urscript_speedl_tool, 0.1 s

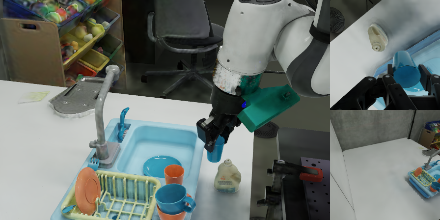R 112 470 649, -11 97 20, -76 5 -64, 42. Camera 640, 0 51 86, 100 0 0

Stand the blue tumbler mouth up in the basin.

speedl(in_tool([-0.149, 0.007, 0.046, -0.14, -0.03, -0.58]), a=5)
rq_move(250)
